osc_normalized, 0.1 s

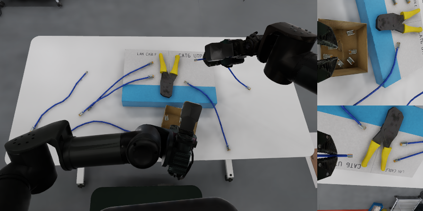R 626 -214 168, 42 34 -84, 86 14 48, 4. L 368 -113 105, 53 -17 -83, -30 -96 1, 20. Camera 131 20 862, 40 -7 -92, -2 -100 6

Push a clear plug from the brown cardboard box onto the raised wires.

[0.000, 0.000, 0.000, 0.000, 0.000, 0.000, 1.00, -0.002, 0.000, -0.002, 0.000, 0.000, 0.000, 0.57]
